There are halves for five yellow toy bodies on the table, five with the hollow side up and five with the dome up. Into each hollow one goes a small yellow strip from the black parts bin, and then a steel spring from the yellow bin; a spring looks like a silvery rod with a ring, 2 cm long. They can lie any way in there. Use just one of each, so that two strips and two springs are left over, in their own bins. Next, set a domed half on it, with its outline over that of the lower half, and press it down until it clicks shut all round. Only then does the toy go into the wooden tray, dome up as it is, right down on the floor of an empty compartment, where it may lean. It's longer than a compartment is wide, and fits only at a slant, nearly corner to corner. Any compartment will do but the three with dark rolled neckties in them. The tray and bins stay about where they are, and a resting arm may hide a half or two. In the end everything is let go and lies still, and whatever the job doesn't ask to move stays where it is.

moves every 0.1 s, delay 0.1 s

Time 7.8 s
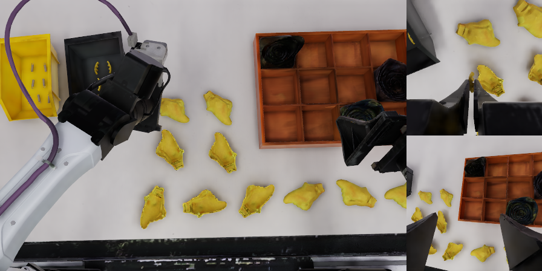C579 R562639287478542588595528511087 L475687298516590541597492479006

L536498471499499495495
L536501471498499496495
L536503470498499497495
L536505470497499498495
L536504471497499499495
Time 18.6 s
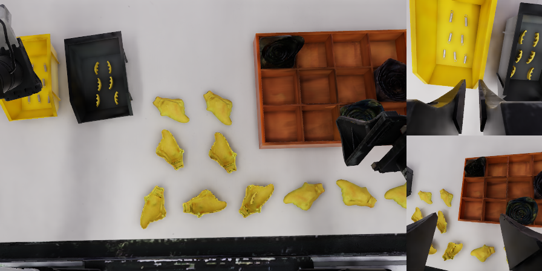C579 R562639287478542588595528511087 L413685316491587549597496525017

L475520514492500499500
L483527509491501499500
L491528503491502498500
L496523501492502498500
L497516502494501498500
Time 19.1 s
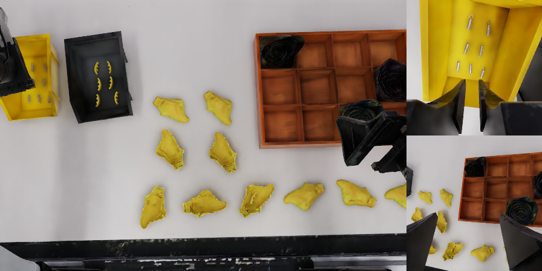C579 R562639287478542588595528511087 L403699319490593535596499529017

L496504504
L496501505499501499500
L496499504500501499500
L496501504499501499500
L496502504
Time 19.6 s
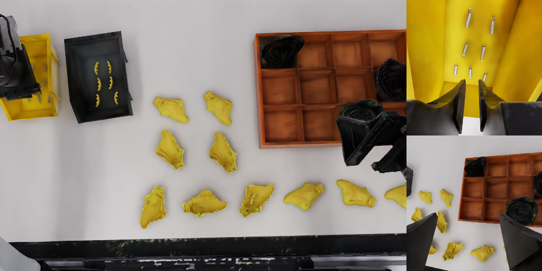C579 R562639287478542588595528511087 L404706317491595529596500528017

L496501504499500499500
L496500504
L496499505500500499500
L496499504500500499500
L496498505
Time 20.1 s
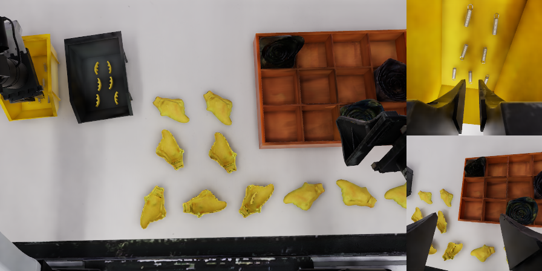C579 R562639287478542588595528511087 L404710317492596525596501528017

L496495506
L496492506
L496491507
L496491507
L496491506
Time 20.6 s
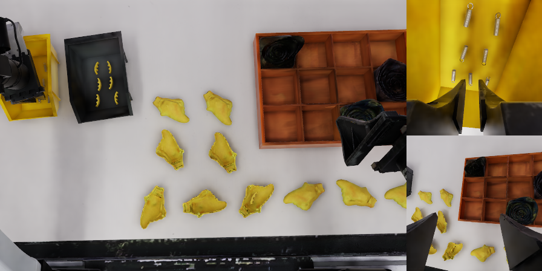C579 R562639287478542588595528511087 L404711317492597525596501528017

L497494503
L499497500
L501499499
L501499499
hold
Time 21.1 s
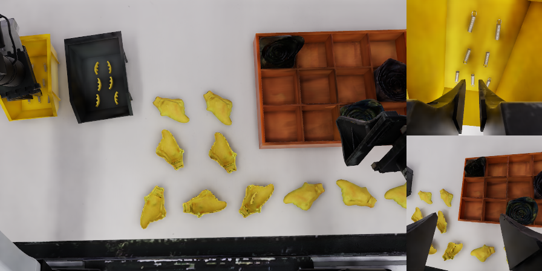C579 R562639287478542588595528511087 L403709318493596526596500528017

hold
L502506498498503500500
L504512497496505500500
L505517495495505500500
L505521494494504499500
L504519494494502499500
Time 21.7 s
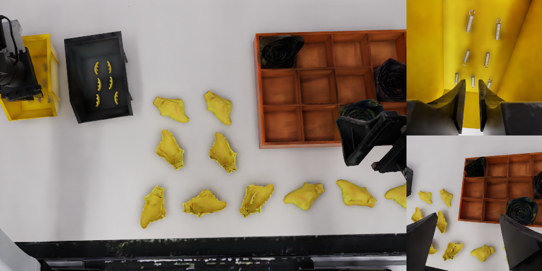C579 R562639287478542588595528511087 L403711317494597524597500526017

L504516495495501499500
L504515495496501499483
L504514495496501500483
L502514495497501500490
L501514494497500501500
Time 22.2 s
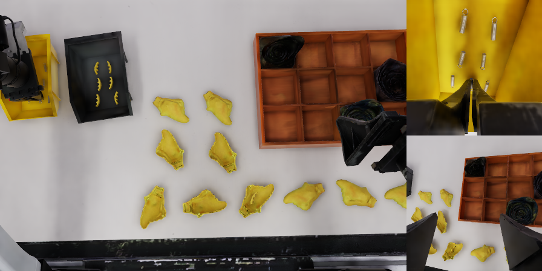C579 R562639287478542588595528511087 L404712317496597523597498524004

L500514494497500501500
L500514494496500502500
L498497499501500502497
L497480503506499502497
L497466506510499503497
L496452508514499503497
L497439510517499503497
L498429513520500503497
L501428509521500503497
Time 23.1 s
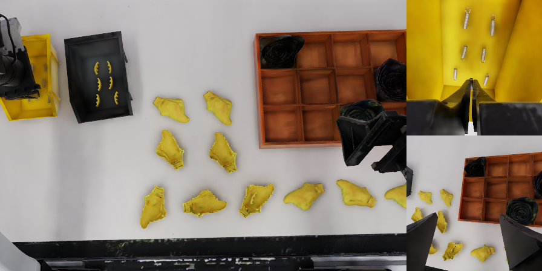C579 R562639287478542588595528511087 L403706318494596528597499524004

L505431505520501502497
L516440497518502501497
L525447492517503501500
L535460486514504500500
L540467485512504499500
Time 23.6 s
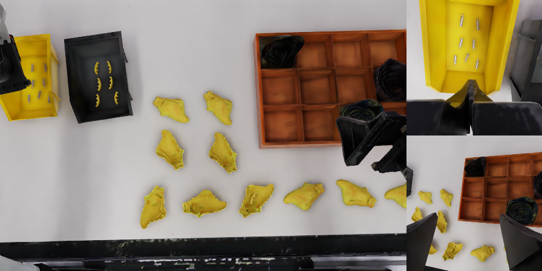C579 R562639287478542588595528511087 L408688317493590544598498520000

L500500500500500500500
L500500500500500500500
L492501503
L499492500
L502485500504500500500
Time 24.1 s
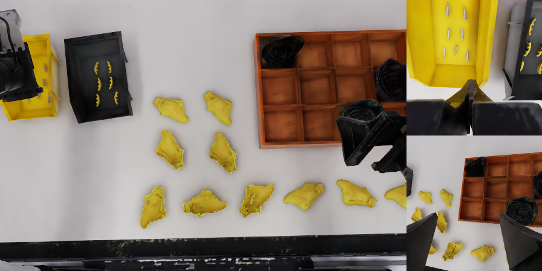C579 R562639287478542588595528511087 L412690314494590542598498518000

L502485500504500500500
L502476501507501500518
L502466501510501500518
L501455502513502500516
L499446502516503501500
L493464508511508502500
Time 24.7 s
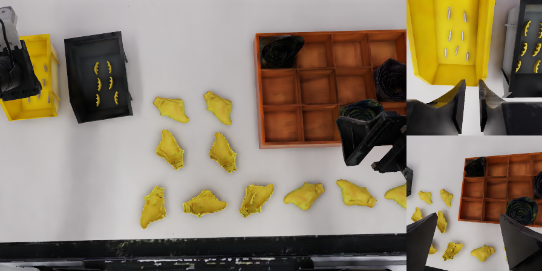C579 R562639287478542588595528511087 L412685315494588547599498517018

L487485515505513504500
L484507520498516504500
L482520523495516505500
L485529518492515504500
L489529513492514503500
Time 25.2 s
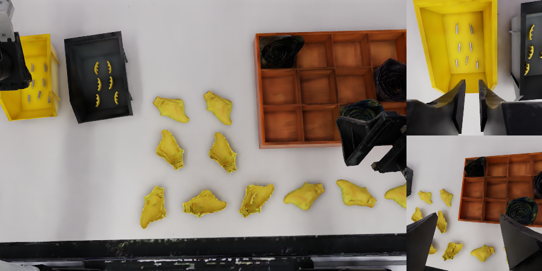C579 R562639287478542588595528511087 L408684319496587549600502505018

L493524509493510501500
L494519507495507500500
L496514505496505499500
L497505505499503499500
L498502505499502499500
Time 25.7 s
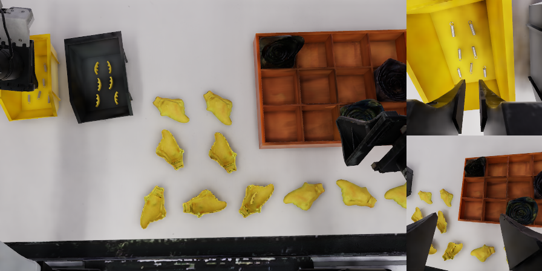C579 R562639287478542588595528511087 L405699320498593536600505492018

L498501504
L498502504500500498500
L498503503499500498500
L498504503
L498503503499500498500
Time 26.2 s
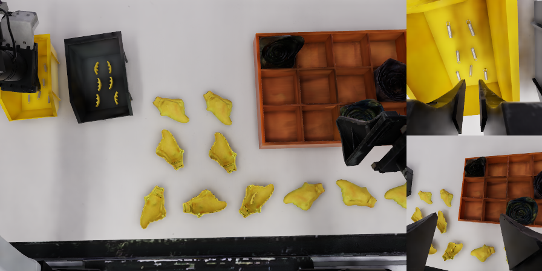C579 R562639287478542588595528511087 L405702320499595533599504490018

L498502503
L498500503500500498500
L498498504
L498496504
L499494504
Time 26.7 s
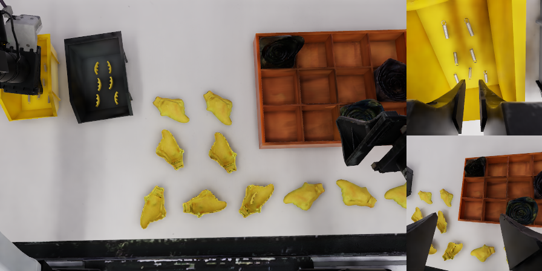C579 R562639287478542588595528511087 L405706319499596529599504490018

L499493505502499498500
L498493505502499498500
L499493504
L499495503
L501497500
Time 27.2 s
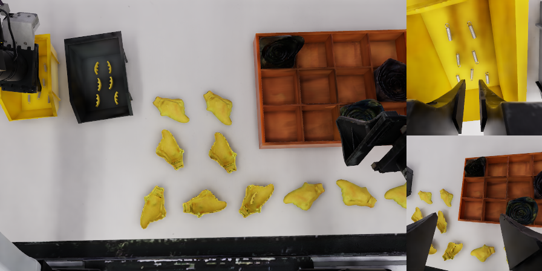C579 R562639287478542588595528511087 L404705320500595531599503490018

L501499500
L501499500
hold
hold
hold
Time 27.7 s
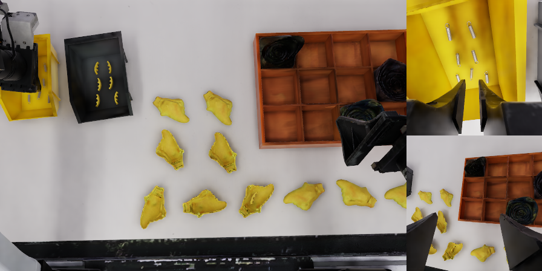C579 R562639287478542588595528511087 L404705320501595531599502490018

hold
L500507499498500500500
L500514497496499500500
L500521496494499500500
L500527495492499501500
L500526494493499501500
L500522494494499501500
L500516495495499501500
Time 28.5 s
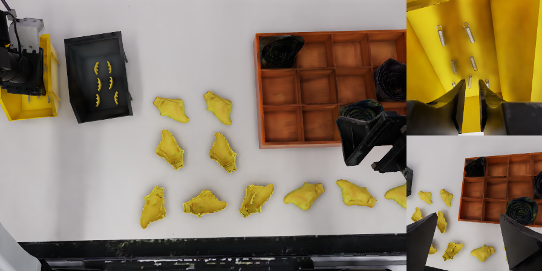C579 R562639287478542588595528511087 L405712319502597524599500490018

L500513495496499501500
L500513495496499501483
L500512495497499501483
L499512495497499502490
L498513495497499502500
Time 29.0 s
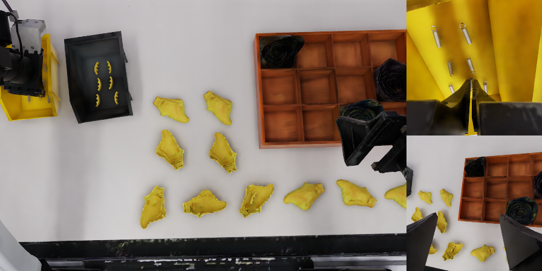C579 R562639287478542588595528511087 L405712319503597523600499490004

L498512495497499503500
L498512495497499502500
L497498499501499502497
L495484503505499503497
L496478504506500503497
L498473506508500503497
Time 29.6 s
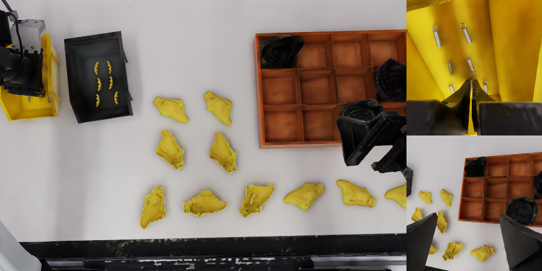C579 R562639287478542588595528511087 L405712319503597523600499491004

L497473505508500503497
L499474506508500502497
L500475505507500501497
L500477504506500500497
L500478504506500500497
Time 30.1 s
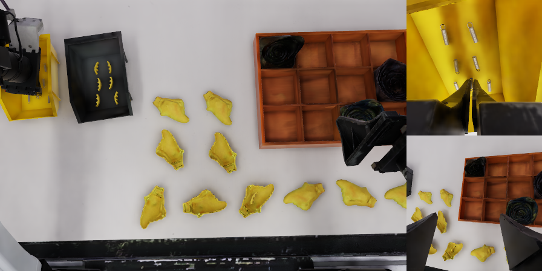C579 R562639287478542588595528511087 L404711320500597524600502492004

L501478504506500500497
L502480503506501500497
L501485502504501500497
L501494501
L501502500
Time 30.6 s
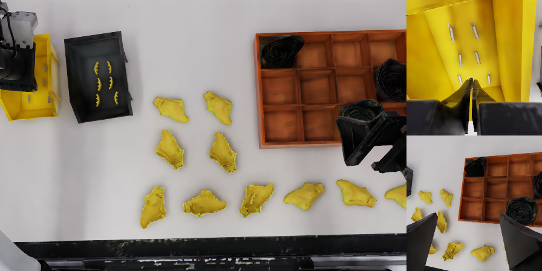C579 R562639287478542588595528511087 L404705321499595530600504492004

L501506499
L501505499
L501505500
L501505500
L501505500
L501505500
L501505500
L501504500
L501503500
hold
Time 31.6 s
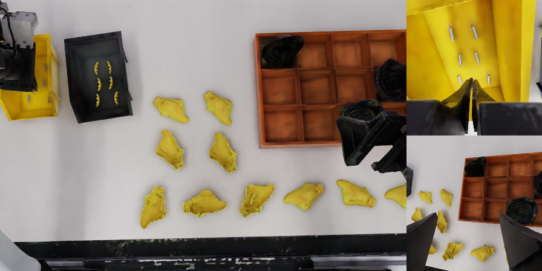C579 R562639287478542588595528511087 L404705320499596529600503492004

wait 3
L500489502503500500497
L500480503506500500497
L500466505509500501497
L500452506513500501497
L502440505516500501497
L504435503518500501497
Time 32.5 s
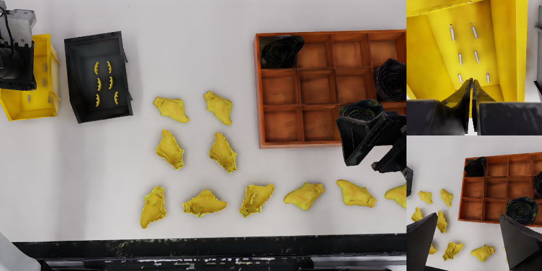C579 R562639287478542588595528511087 L404701321499594533600504492004

L512442496516501501497
L521452489514501500497
L530466484510501499497
L535475481509501498497
L536483481507500497497
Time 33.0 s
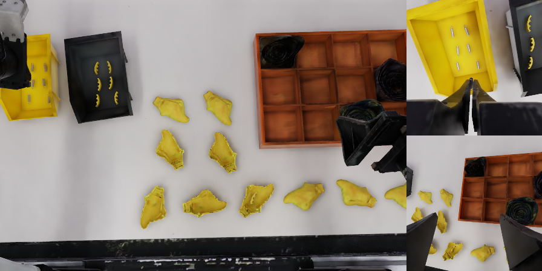C579 R562639287478542588595528511087 L411684319500588547599506488004

L536488481506499497497
L535491482505498497497
L535493483505498497497
L534494482505497497497
L533494482505497497497
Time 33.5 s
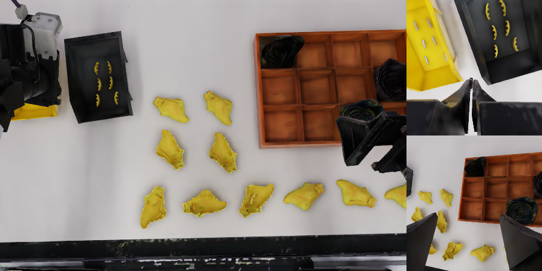C579 R562639287478542588595528511087 L426683312506587548599503483004

L533493483504497497497
L534494483504497496497
L534495483503497496497
L533496481503496496497
L533496482503496497497
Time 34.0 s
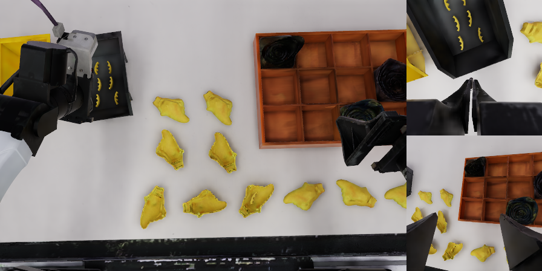C579 R562639287478542588595528511087 L444685303512588547598498479004

L533495482503496497497
L533496482502496497497
L533496482502496496497
L532497482501496496497
L532498481501496497497
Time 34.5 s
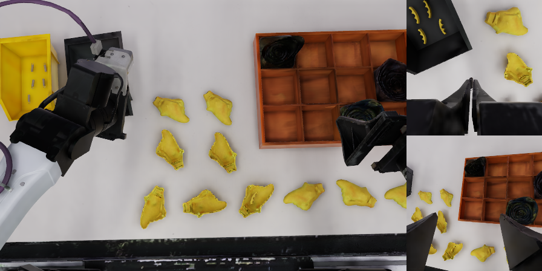C579 R562639287478542588595528511087 L460686296516588545597494476004

L532498481501496497497
L532499481500496498497
L532500481499496498497
L532502482499496499497
L532502483498496500497
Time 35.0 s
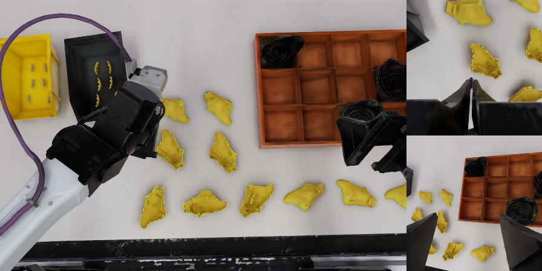C579 R562639287478542588595528511087 L473686288521588543596490473004

L534500484499496500497
L534497485499496500497
L534496485499496500497
L533497484499496500497
L533498484499496501497
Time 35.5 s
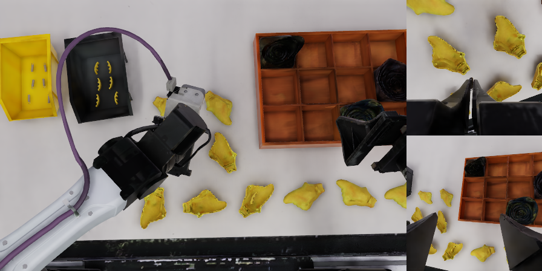C579 R562639287478542588595528511087 L491689279523590537595488470004

L532499483499496501497
L533498484499496501497
L532498484499496502497
L532498484500496502497
L532499484500496502497
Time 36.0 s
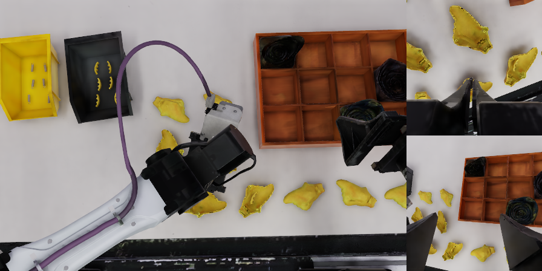C579 R562639287478542588595528511087 L504690271524591533594487468004

L531500483500496503497
L531502484500496503497
L531503484500496504497
L518502490501496504497
L514505492501496505497
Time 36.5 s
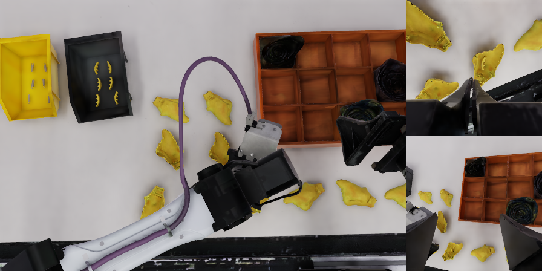C579 R562639287478542588595528511087 L522692263524593529593487466004

L509507495501496505497
L512507496501496505497
L507505498501496504497
L503506498501497505497
L498506501502497505497
